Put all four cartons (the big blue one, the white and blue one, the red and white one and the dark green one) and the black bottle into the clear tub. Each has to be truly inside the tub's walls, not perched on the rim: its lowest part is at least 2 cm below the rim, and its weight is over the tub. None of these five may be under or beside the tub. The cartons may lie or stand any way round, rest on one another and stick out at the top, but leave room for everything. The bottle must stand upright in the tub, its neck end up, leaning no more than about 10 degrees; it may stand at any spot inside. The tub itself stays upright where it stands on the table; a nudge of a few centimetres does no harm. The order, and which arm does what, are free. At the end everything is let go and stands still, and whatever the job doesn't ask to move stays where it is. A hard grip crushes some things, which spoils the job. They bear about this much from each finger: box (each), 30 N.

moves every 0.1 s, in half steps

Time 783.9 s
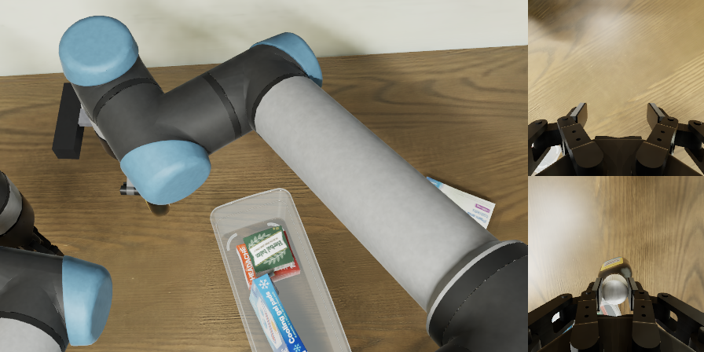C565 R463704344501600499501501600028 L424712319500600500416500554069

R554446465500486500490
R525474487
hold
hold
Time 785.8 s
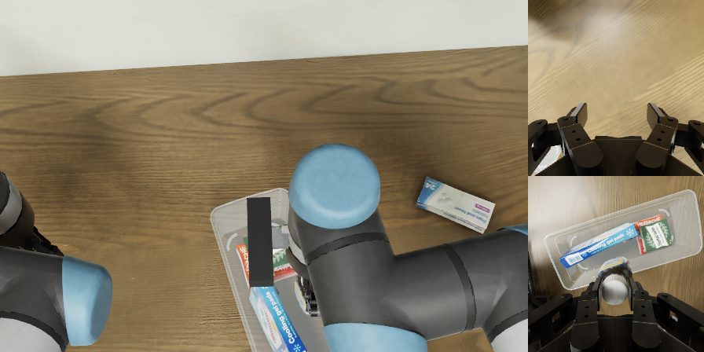C565 R517699306500600500497500600028 L424712319500600500416500554069

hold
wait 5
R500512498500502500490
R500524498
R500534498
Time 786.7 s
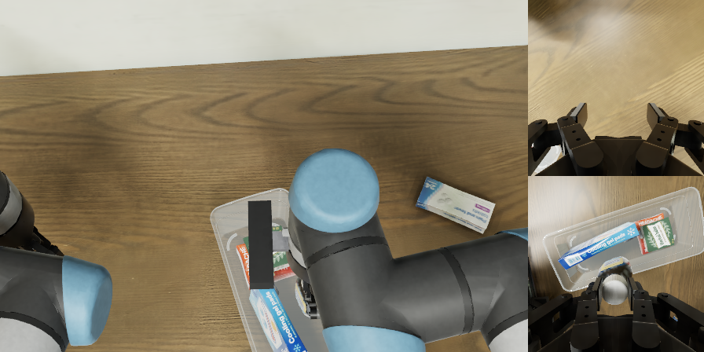C565 R517702305500600500498500600028 L424712319500600500416500554069

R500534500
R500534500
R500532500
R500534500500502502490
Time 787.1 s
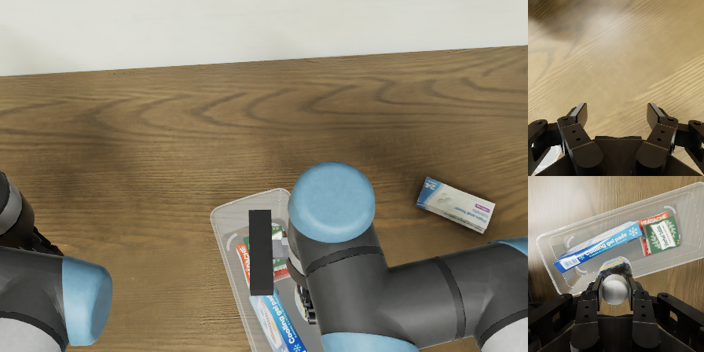C565 R518708305500600500498500600028 L424712319500600500416500554069

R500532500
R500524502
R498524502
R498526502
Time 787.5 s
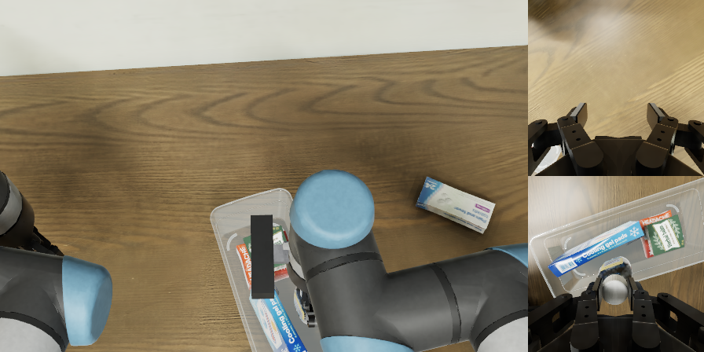C565 R518713305500600499498501600028 L424712319500600500416500554069

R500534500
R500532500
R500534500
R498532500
